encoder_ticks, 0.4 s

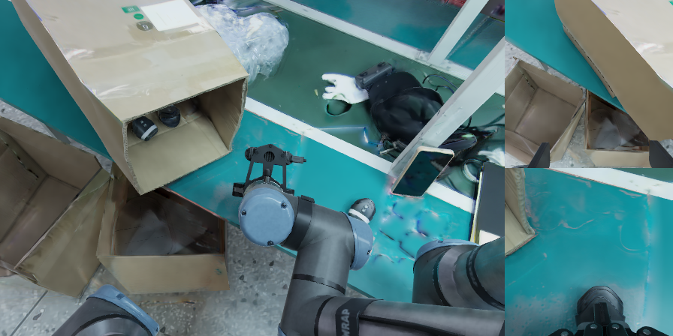R joints -21 -92 -144 -27 59 77, 388 -71 59, 52 -10 -85, -19 -98 0, 2. L joints -44 -54 -110 -85 71 42, 376 378 433, 49 2 -87, 0 -100 -3, 88. Camera 77 9 756, 46 -8 -88, -8 -100 4
1804,998,411,1739,2715,2928,2,1550,1436,800,1086,2854,2530,88

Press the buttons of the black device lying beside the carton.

1789,973,413,1771,2717,2910,2,1550,1436,800,1086,2854,2530,88
